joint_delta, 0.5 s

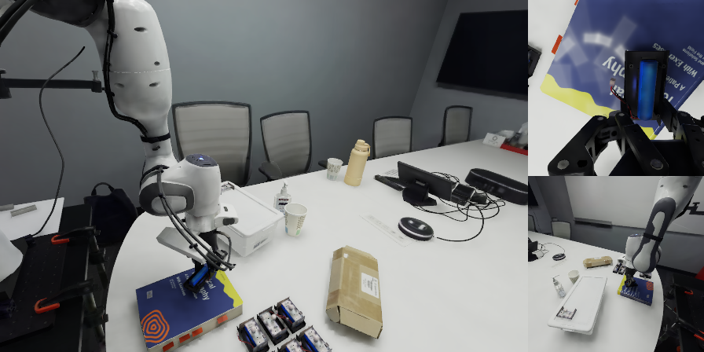R joints -10 37 -1 -138 0 176 -46, 451 -85 84, 0 0 -100, -57 82 0, 43. Camera 293 -611 664, 47 76 -45, 87 -49 8

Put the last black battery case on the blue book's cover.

R493540506530500506496459
